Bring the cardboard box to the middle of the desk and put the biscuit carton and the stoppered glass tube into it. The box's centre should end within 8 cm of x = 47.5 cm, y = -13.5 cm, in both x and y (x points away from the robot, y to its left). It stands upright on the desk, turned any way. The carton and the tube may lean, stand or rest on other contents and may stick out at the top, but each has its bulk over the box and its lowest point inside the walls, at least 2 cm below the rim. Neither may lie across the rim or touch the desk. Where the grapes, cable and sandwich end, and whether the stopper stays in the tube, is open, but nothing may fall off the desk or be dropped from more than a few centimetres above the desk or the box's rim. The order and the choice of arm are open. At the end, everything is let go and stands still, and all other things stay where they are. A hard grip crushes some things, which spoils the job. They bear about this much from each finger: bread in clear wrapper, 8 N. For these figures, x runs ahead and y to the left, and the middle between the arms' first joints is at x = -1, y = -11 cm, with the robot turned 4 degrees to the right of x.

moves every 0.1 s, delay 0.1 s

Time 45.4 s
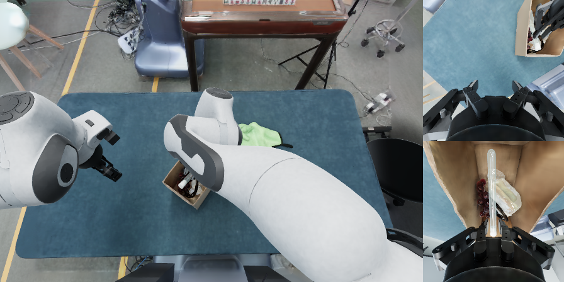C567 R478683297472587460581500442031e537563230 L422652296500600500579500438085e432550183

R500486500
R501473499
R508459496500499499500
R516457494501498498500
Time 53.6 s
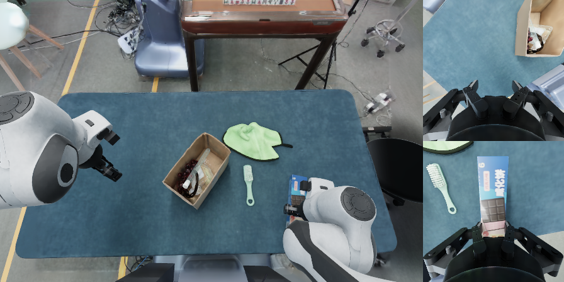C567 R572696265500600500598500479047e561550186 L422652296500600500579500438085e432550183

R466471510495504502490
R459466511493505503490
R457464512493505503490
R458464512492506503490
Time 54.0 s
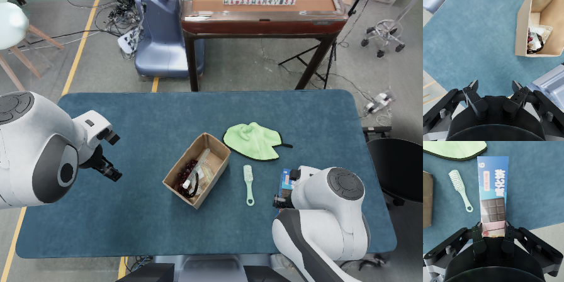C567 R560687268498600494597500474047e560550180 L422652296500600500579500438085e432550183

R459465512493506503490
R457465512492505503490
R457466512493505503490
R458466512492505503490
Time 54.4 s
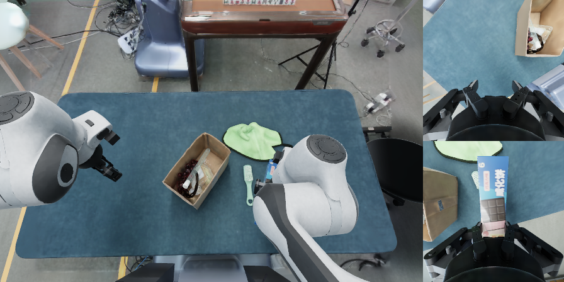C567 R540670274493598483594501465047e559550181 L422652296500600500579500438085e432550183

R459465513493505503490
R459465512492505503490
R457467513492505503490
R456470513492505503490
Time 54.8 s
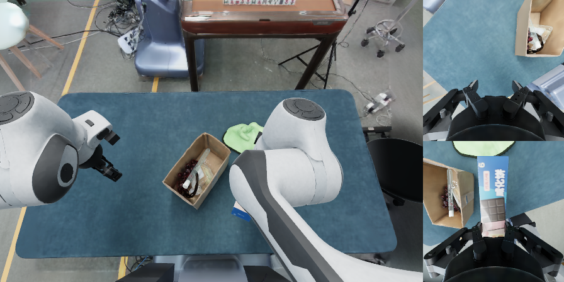C567 R523655279487596474591500457047e557549187 L422652296500600500579500438085e432550183

R460480513494504503490
R465490510495504503490
R468495509495504503490
R466496509495503503490
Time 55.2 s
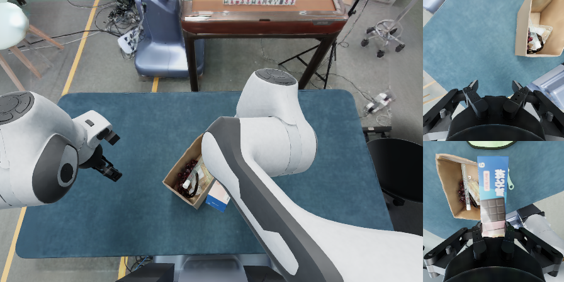C567 R507648284482593468587500451047e553550197 L422652296500600500579500438085e432550183

R465496511496503503490
R465499510496503503490
R478499506497502502490
R478499507497502502490
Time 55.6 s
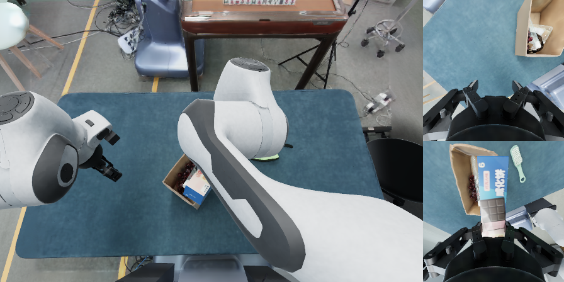C567 R494648288477590464585500448047e549551205 L422652296500600500579500438085e432550183

R473499509496503503490
R466501510495503503490
R474513510496502502490
R483521509498502502490
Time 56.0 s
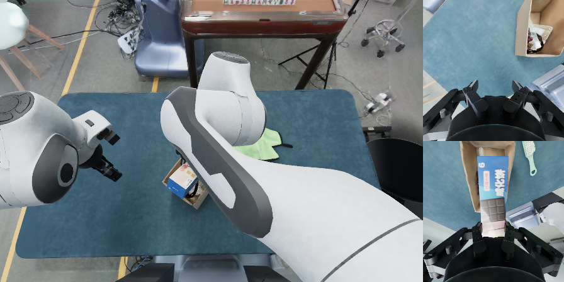C567 R482649292473588460583500444047e544554213 L422652296500600500579500438085e432550183

R493530507
R499533505
R502524503
R502522503
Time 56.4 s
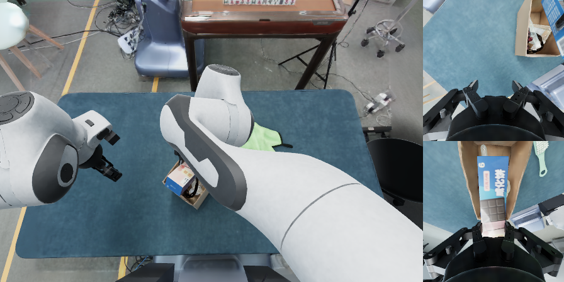C567 R480662295472587459582500443047e541557220 L422652296500600500579500438085e432550183

R501522503
R501525503
R500520503
R500512503
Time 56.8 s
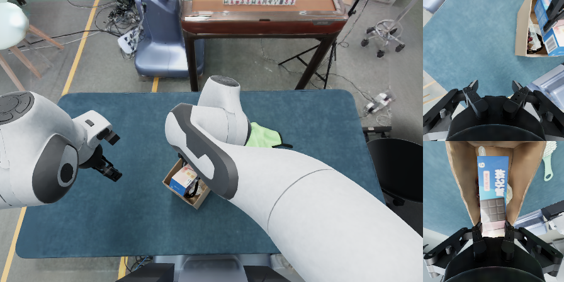C567 R481672296472587459582500443047e540559224 L422652296500600500579500438085e432550183

R500509502
R500509501
R500508501
R499504500
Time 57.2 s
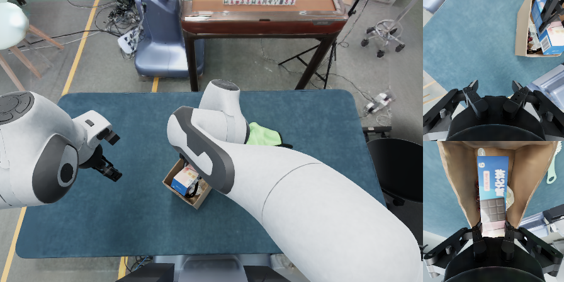C567 R481676297472587459582500443047e539560227 L422652296500600500579500438085e432550183

R499504501
R499505501
R500507501
R500506501
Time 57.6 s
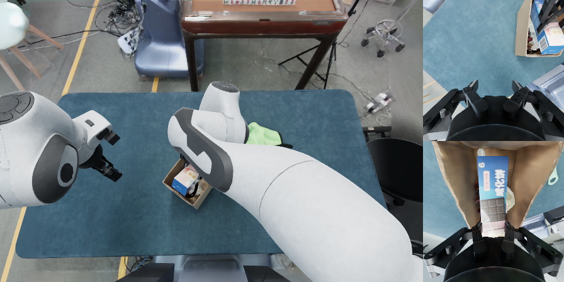C567 R482678297472587459582500443047e539561228 L422652296500600500579500438085e432550183

R499502500
hold
hold
hold
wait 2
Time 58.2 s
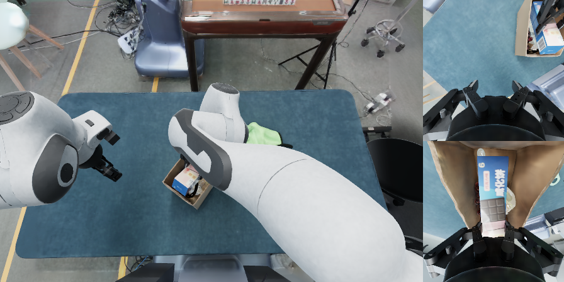C567 R481679297471587459582500443047e538562228 L422652296500600500579500438085e432550183

hold
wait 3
R500500500500500500519
R500500500500500500519
R500499500500500500519
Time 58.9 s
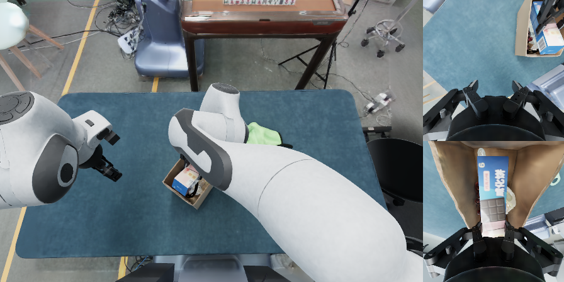C567 R481679297471587459582500443050e538561228 L422652296500600500579500438085e432550183

R500499500500500500513
R501499500499500500505
hold
R500489501
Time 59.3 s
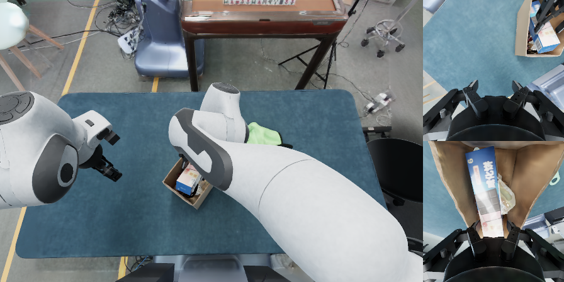C567 R482679297471586459582500443067e539561228 L422652296500600500579500438085e432550183

R499478501
R500462500
R502456500
R508456500
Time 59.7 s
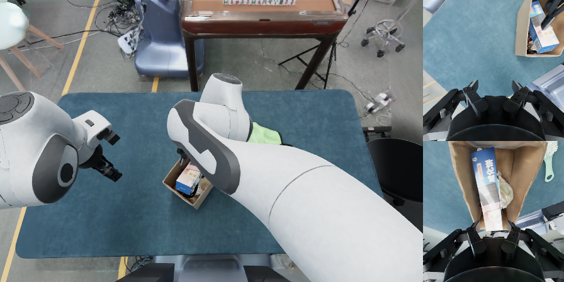C567 R481668297470586459582501443067e540559224 L422652296500600500579500438085e432550183

R513460500
R521462499500500499509
R524462498500500499509
R526463498500500499512
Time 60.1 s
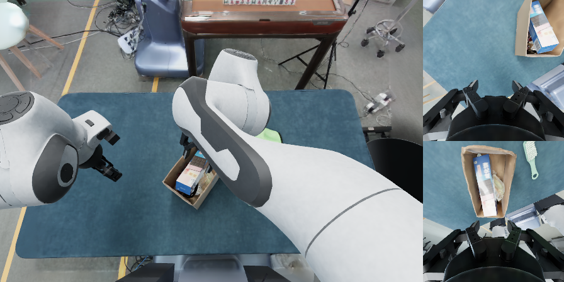C567 R487650297470586459582501443073e545555217 L422652296500600500579500438085e432550183

R526464498500499499506
R521471499500499499507
R517476499
R508490500
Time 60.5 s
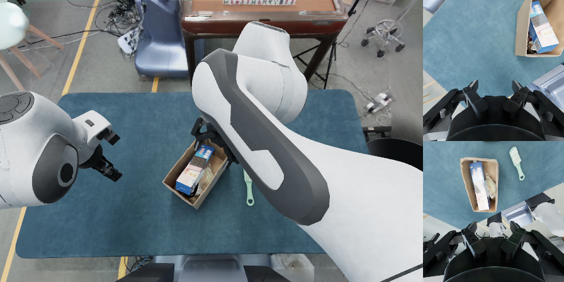C567 R497636296471586459582501443084e548553211 L422652296500600500579500438085e432550183

R503499500
R499503500
R500502502
R500500502
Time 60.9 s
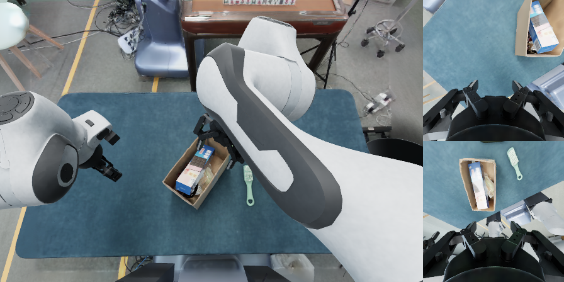C567 R498634296471586459582500443085e549552210 L422652296500600500579500438085e432550183

hold
hold
hold
hold
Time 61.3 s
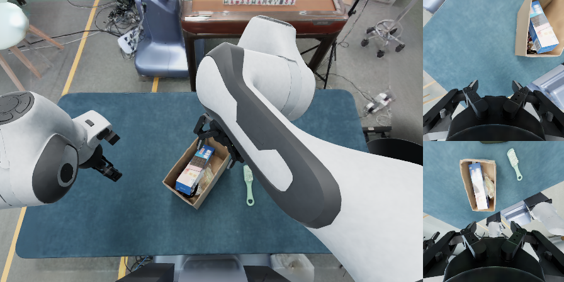C567 R498634296471587459582500443085e549552210 L422652296500600500579500438085e432550183

hold
hold
hold
hold
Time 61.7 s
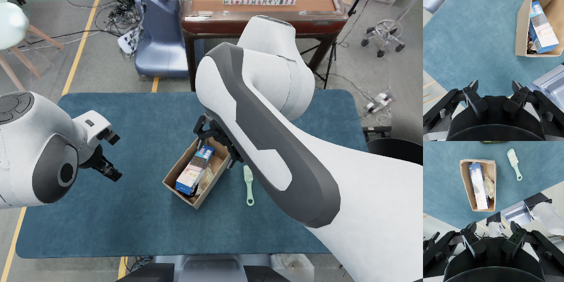C567 R498634296472587459582500443085e549553210 L422652296500600500579500438085e432550183

hold
hold
hold
hold
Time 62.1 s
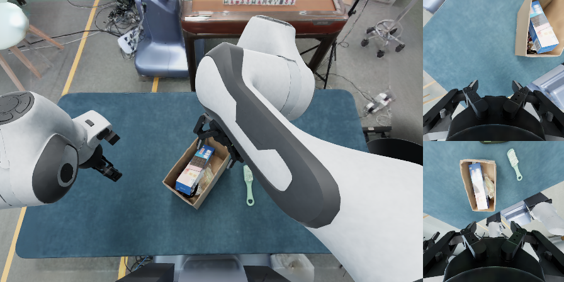C567 R498634296472587459582500443085e549553210 L422652296500600500579500438085e432550183

done
